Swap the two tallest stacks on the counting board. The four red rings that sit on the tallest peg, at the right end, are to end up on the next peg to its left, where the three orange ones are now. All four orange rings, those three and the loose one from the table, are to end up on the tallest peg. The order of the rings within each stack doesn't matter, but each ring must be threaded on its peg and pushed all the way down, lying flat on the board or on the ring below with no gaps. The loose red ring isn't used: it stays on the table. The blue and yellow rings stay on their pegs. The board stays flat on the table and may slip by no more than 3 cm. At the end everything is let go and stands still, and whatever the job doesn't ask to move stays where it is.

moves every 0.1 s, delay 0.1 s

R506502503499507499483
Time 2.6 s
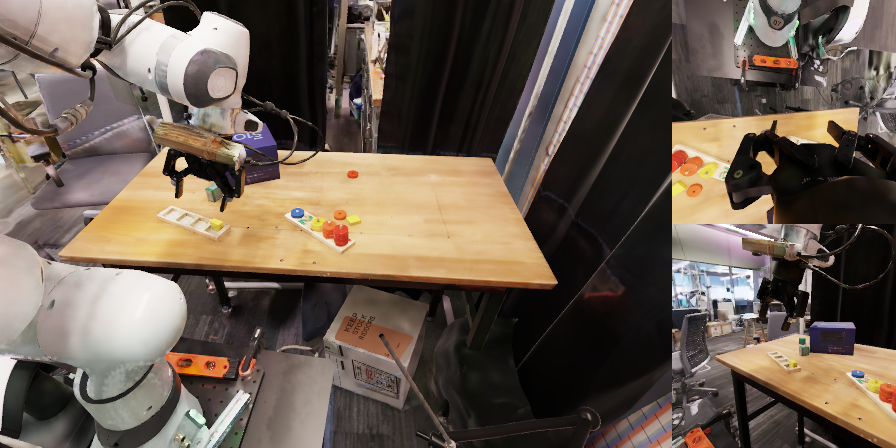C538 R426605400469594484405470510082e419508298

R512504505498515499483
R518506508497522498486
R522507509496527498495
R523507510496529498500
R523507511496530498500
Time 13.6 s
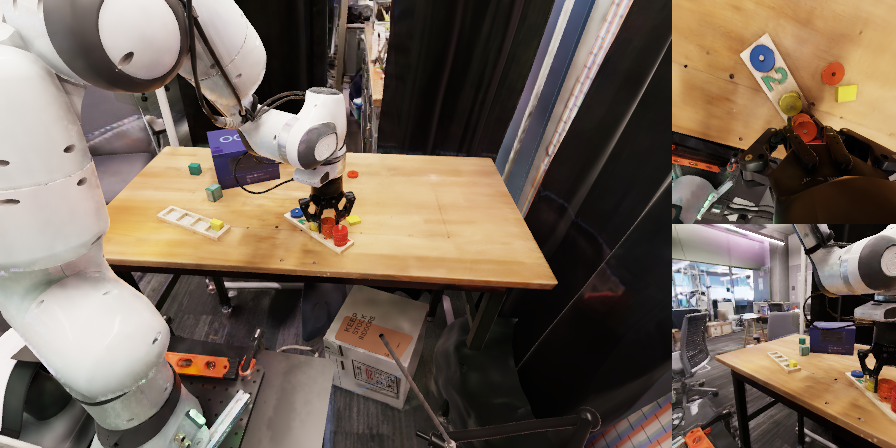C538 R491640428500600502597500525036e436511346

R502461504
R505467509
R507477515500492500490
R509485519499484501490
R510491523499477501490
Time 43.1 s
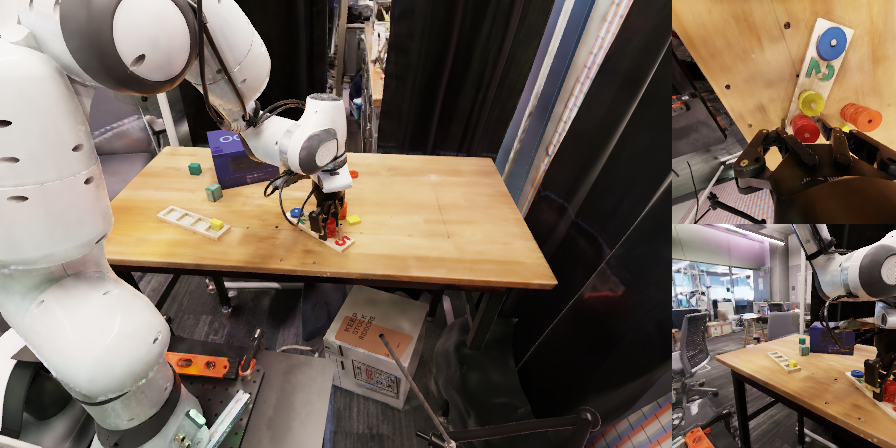C538 R491646429499600501546500589055e437512348

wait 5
R499492500
R497484500
R497468499
R496454497
R500449508499503501500
R505449519499506501500
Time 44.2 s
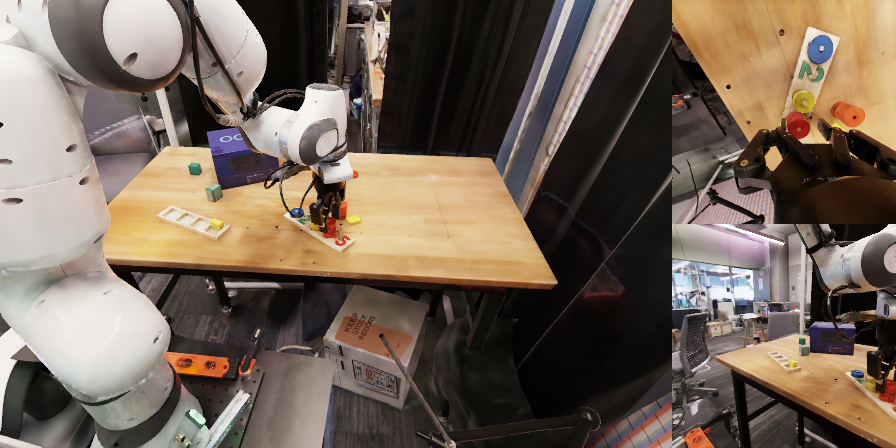C538 R492638432500600502546499589055e436512347

R508465530499509501500
R509481533498510502500
R509495532498509502500
R507503523498507502500
R506505520498506502500
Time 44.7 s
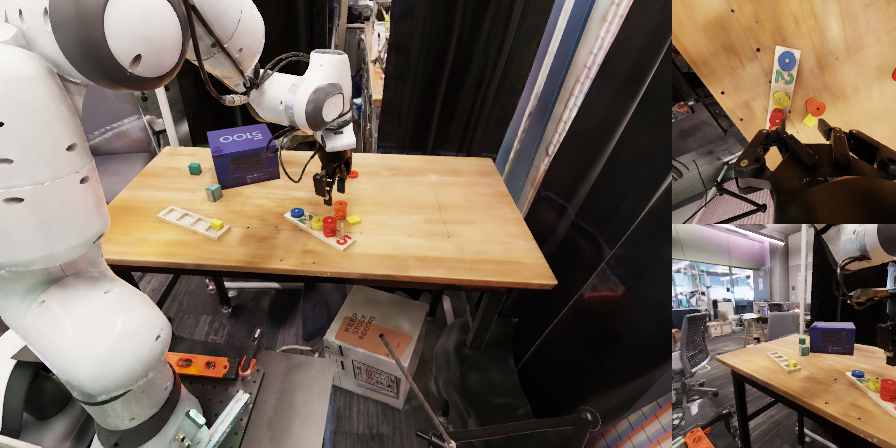C538 R496628443501600503553497585055e437512349

R504504516498506503500
R503501515498506502500
R502499513498505502500
R501498512498504502500
R500498510498504502500
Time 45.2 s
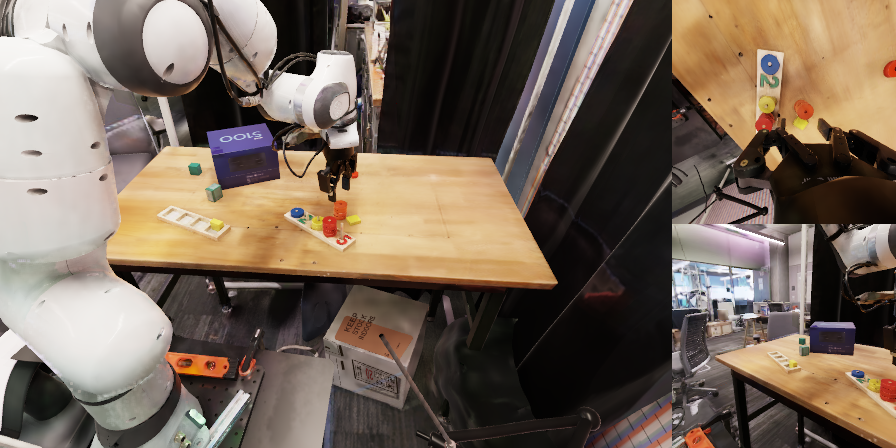C538 R498630448501600503557498582055e439515354

R500499509498504502500
R500499508498504502500
R500499507498504502500
R499499504498503502500
R498499502498502502500
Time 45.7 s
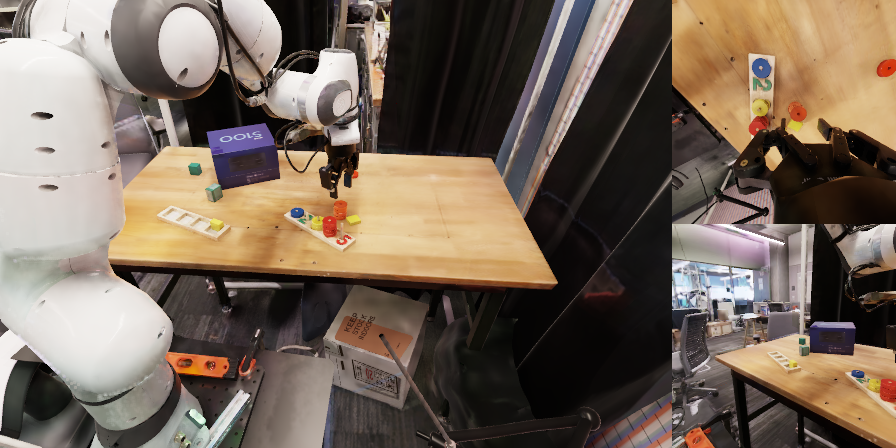C538 R499630452501600502559498581055e441517357

R497498500498502502500
R496498499498502502500
R496497498498502502500
R496497498499502502500
R497498499
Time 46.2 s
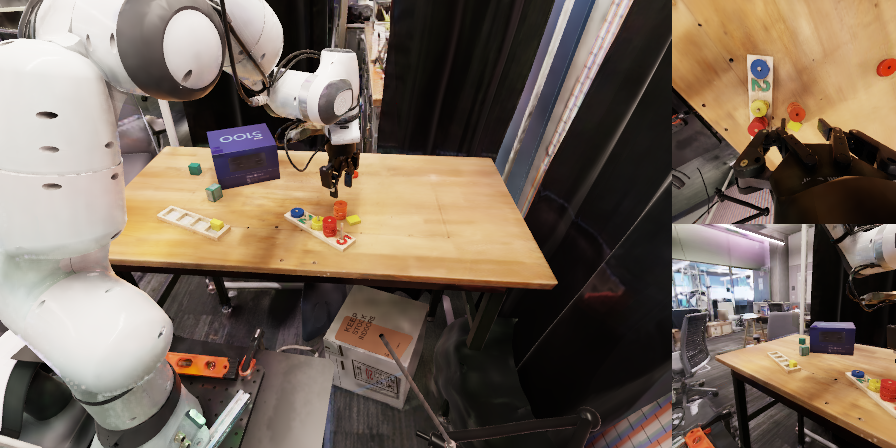C538 R499630452500600501560499580055e441517357

R498499500
R498499500
R498500500
R498500500
hold
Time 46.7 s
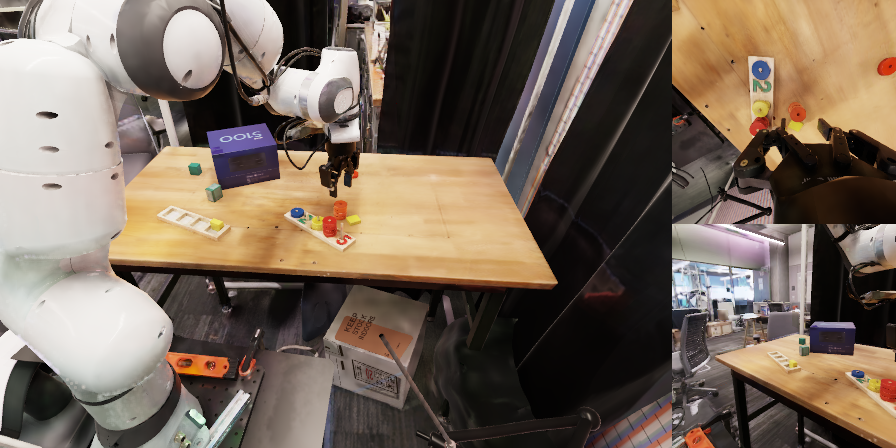C538 R499629452499600501561500579055e441517357

hold
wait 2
R500508500
R500515500
R500525500
R500532501
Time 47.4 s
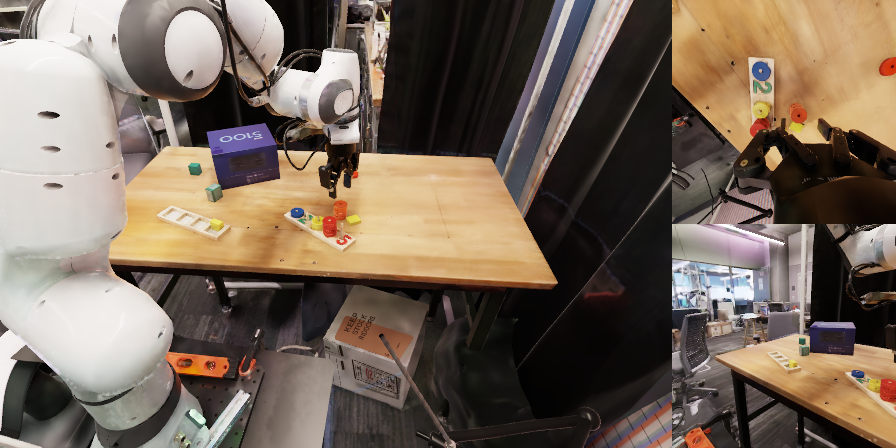C538 R498632451498600500561501579055e442518358

R501534502
R502533502
R502524502
R502519502
R501516502
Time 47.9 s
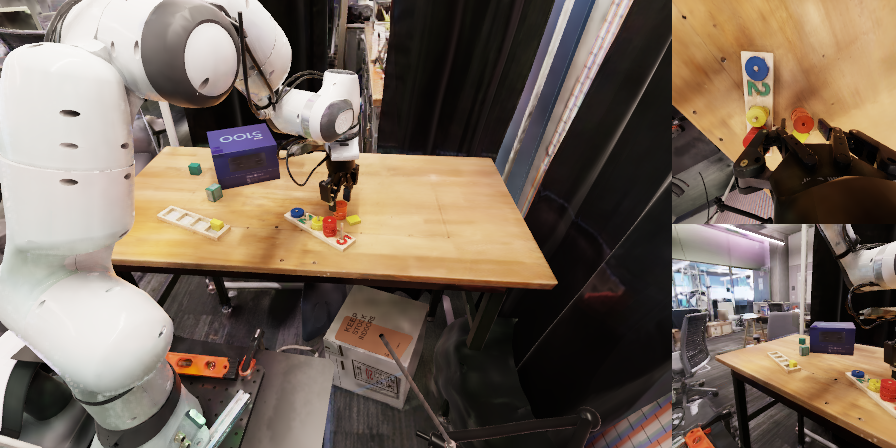C538 R498642451498600499561502579055e443521362

R501514502
R500514502
R501511502
R501511502
R501511502
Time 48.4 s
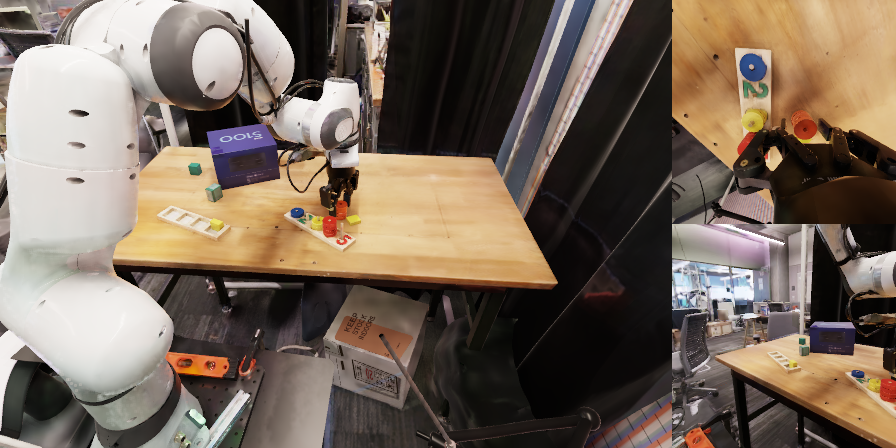C538 R498646451498600499561502579055e444522364

R501512502
R501511501
R501509501
R500506501
R500504502
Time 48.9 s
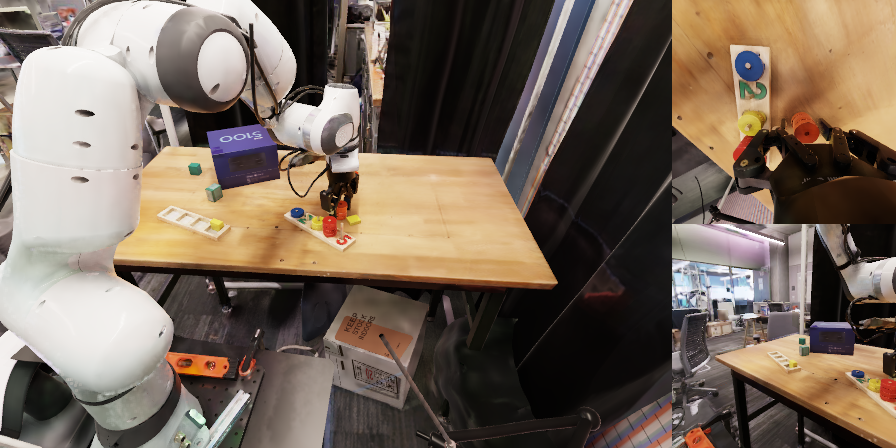C538 R499648451498600499561502579055e445523365

R500502502
R500502502
R501502501
R500502500
hold
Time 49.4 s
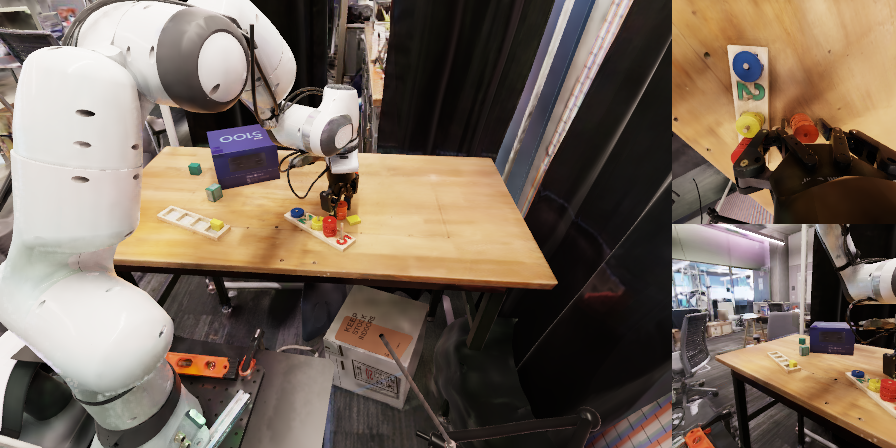C538 R499649452499600501561500579055e445523365

hold
hold
R500498499
R500498499
R500498499
R500498499
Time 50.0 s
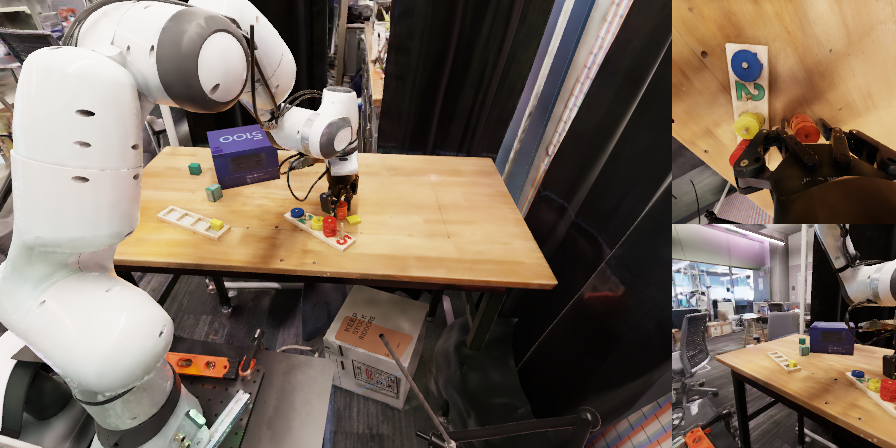C538 R499650452499600501561500579055e445523365

R500498499
hold
hold
hold
R499501500499500500460
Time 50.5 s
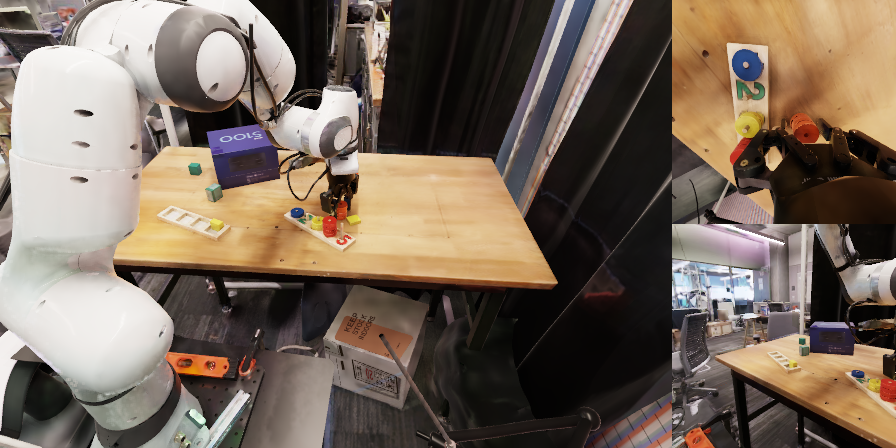C538 R499649452499600501561500579055e445523364

R499501500499500500460
R500501500499500500460
R500501500499500500460
R500501500499500500463
R500501500499500500463
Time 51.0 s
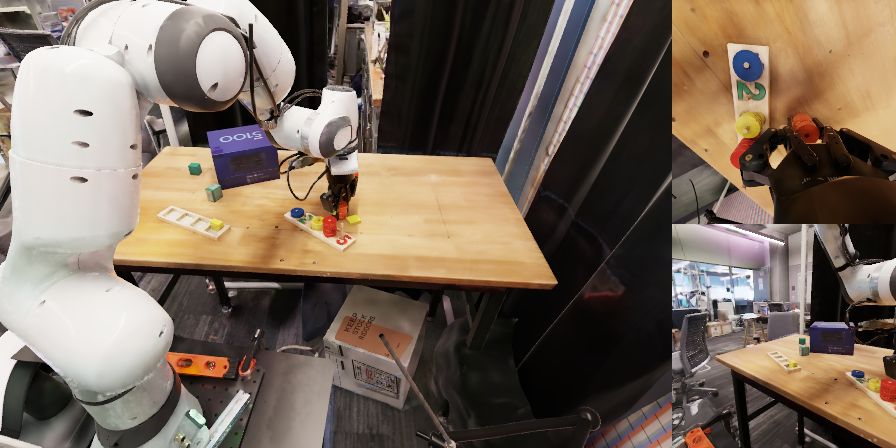C538 R499649452499600501561500580036e445523364

R499494499499500500463
R498487499
R499472497
R499458496
R501446489
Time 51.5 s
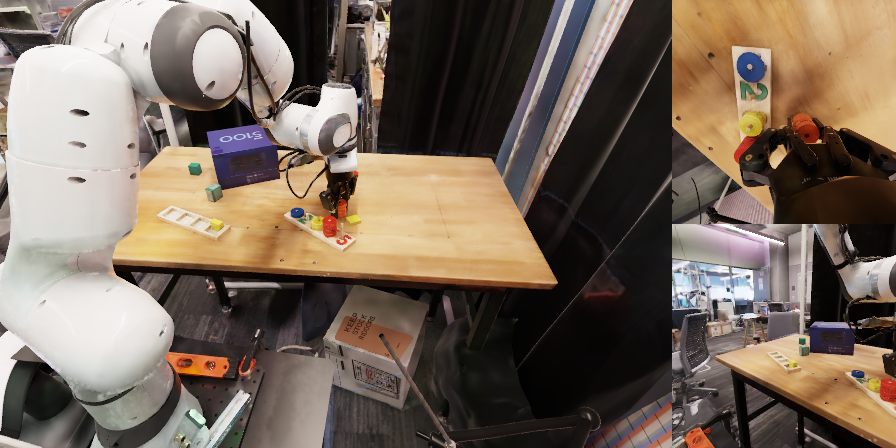C538 R498645451499600501560500580036e443521362

R501440482
R501453469
R500468458
R499483454
R497493452
